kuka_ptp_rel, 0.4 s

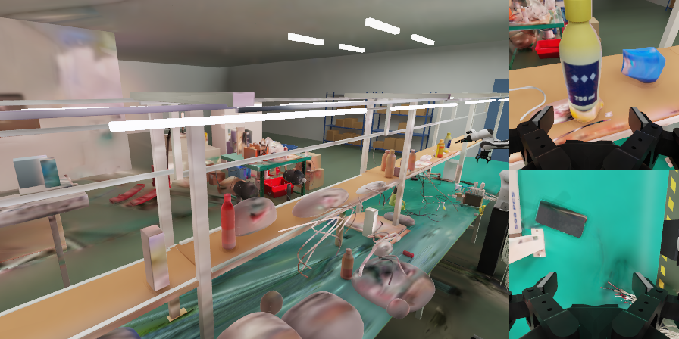R joints 0 -40 0 -152 0 113 46, 341 -309 311, 2 0 -100, -100 2 -2, 85. L joints 33 -46 -40 -130 -61 147 -5, 525 132 595, 83 -25 -49, -29 -96 0, 85. Camera -288 3945 1160, 73 -63 -27, -66 -75 0

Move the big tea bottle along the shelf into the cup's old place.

L: PTP_REL {A1 2.50, A2 -0.54, A3 -1.26, A4 1.70, A5 1.66, A6 -1.13, A7 -2.78}
L: GRIP(85.0)
